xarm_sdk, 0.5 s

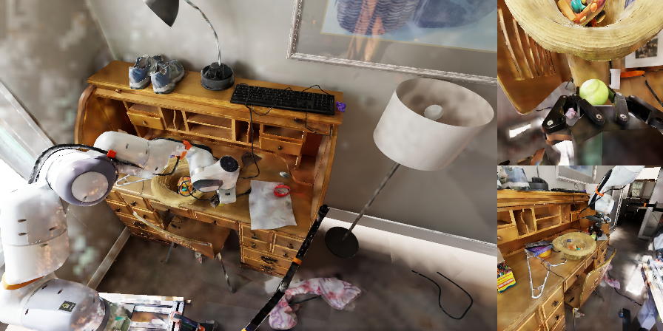R 510 -341 80, 17 21 -96, 87 -48 5, 62. Camera -104 -503 1028, 66 3 -75, 5 -100 0
arm.set_servo_cartesian([509.5, -341.4, 79.8, 177.3, -15.2, 61.7])
arm.set_gripper_position(624)

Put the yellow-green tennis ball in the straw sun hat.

arm.set_servo_cartesian([502.2, -333.1, 90.3, 179.8, -15.1, 61.1])
arm.set_gripper_position(219)
